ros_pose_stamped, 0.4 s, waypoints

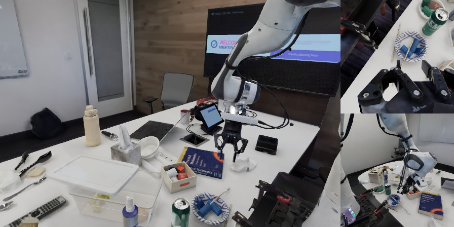R 360 -136 206, -19 48 -86, 88 46 7, 50. Camera 89 543 646, 62 -71 -34, -75 -67 3
pose: {position: {x: 0.3603, y: -0.1357, z: 0.2056}, orientation: {x: -0.492, y: -0.829, z: -0.165, w: 0.211}}
gripper: {position: 0.0503}

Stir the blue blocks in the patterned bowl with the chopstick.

pose: {position: {x: 0.3648, y: -0.1498, z: 0.1433}, orientation: {x: -0.579, y: -0.749, z: -0.202, w: 0.251}}
gripper: {position: 0.0501}
